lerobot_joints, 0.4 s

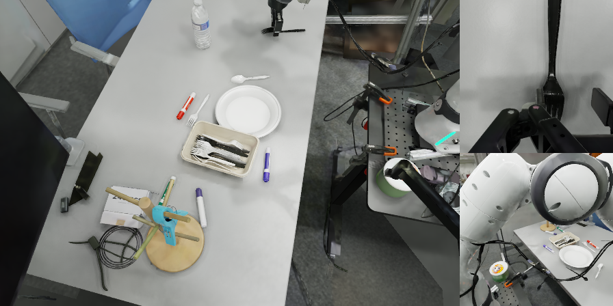R joints -29 47 -4 -91 3 137 -49, 576 -368 29, -4 0 -100, -27 96 1, 55. Camera 536 660 893, 10 -45 -89, -98 -21 -1
{"j1.pos": -28.9, "j2.pos": 47.2, "j3.pos": -3.9, "j4.pos": -91.5, "j5.pos": 2.7, "j6.pos": 137.4, "j7.pos": -49.3, "grip.pos": 61}

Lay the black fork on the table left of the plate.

{"j1.pos": -29.8, "j2.pos": 49.8, "j3.pos": -3.0, "j4.pos": -88.8, "j5.pos": 3.6, "j6.pos": 138.6, "j7.pos": -51.1, "grip.pos": 62}
